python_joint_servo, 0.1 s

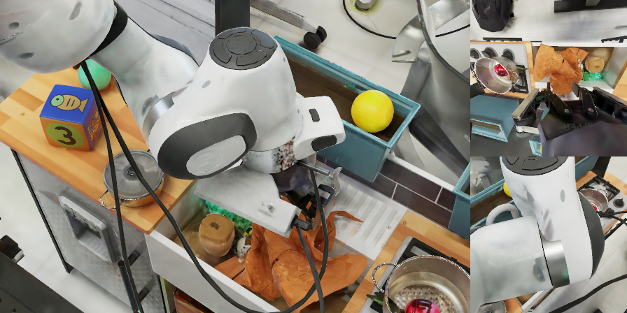R joints 13 52 -24 -107 28 163 -31, 631 -168 114, 13 -19 -97, -5 98 -19, 58. Camera 179 -400 941, 47 35 -81, 60 -80 0
arm.servo_j([0.225, 0.904, -0.427, -1.868, 0.491, 2.851, -0.549])
arm.gripper.move(0.058)

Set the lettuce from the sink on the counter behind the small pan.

arm.servo_j([0.405, 0.952, -0.514, -1.890, 0.469, 2.881, -0.391])
arm.gripper.move(0.057)
